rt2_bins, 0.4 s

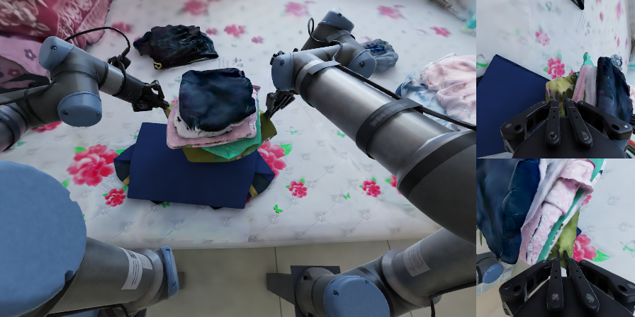R 541 -145 217, -20 42 -88, 50 -73 -46, 9. L 574 218 213, 31 -49 -82, 33 -75 58, 10. Camera 75 -22 762, 47 -3 -88, 0 -100 4

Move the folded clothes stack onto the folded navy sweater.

0 114 141 128 128 128 128 255 115 141 128 128 128 128 255
